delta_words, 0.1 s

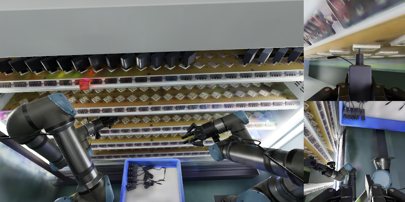R 162 766 402, -86 49 -14, 17 0 -99, 25. L -289 887 649, 64 32 70, -74 1 68, 32. Camera 948, -2 74 67, 100 2 0

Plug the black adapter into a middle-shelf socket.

R right 0 L down 3 tipaway 0 close 32
